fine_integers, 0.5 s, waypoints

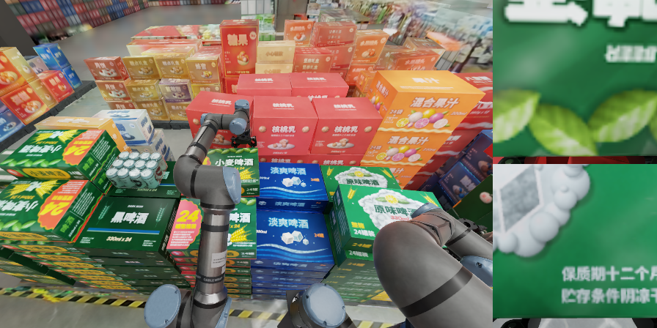R 151 -743 1063, 21 -3 -98, -16 -99 0, 87. L 778 -3 1078, 0 0 -100, 1 100 0, 87. Camera -120 -32 1865, 71 2 -71, -1 -100 -3
15102,-74259,106276,30995,-2514,3260,8710,77846,-311,107806,169,31389,-73,8696

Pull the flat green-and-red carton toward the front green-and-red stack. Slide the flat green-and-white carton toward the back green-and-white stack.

16208,-74853,106792,31067,-1996,3318,8735,76378,-1072,108259,804,31432,-45,8702
